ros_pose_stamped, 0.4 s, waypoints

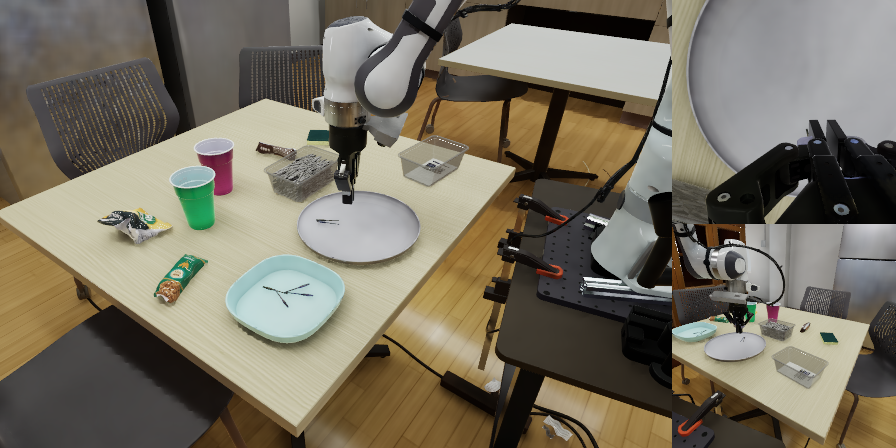R 538 34 74, -2 1 -100, -18 98 2, 10. Camera 215 790 583, 35 -74 -58, -91 -42 -1
pose: {position: {x: 0.5383, y: 0.0340, z: 0.0737}, orientation: {x: 0.092, y: -0.996, z: -0.008, w: 0.012}}
gripper: {position: 0.0098}

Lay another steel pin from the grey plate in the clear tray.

pose: {position: {x: 0.5528, y: 0.0472, z: 0.0412}, orientation: {x: 0.103, y: -0.995, z: 0.000, w: 0.000}}
gripper: {position: 0.0097}
